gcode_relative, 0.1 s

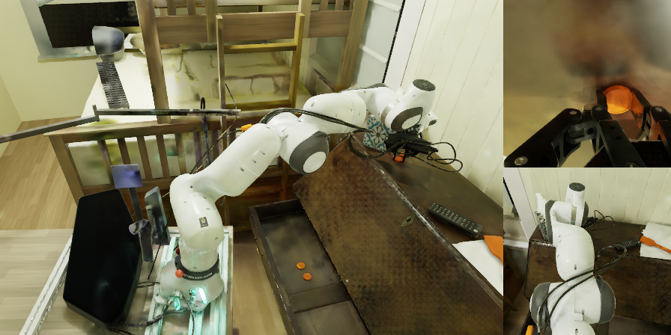R 733 377 271, 12 23 -97, -89 45 0, 30. Camera 129 -658 1015, 3 80 -60, 100 -4 0

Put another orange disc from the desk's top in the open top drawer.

G91 G1 X-16.1 Y-5.1 Z9.1 A-0.1 B0.1 C-0.6 S0.2
